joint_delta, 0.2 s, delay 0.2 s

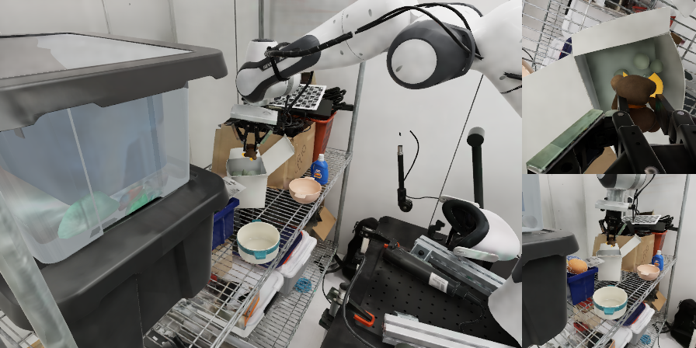R joints 0 48 -14 -72 13 128 45, 785 -132 220, 16 -2 -99, 87 48 13, 31. Camera 219 621 650, 50 -72 -49, -82 -57 0

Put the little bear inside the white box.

R502509497515499496507469
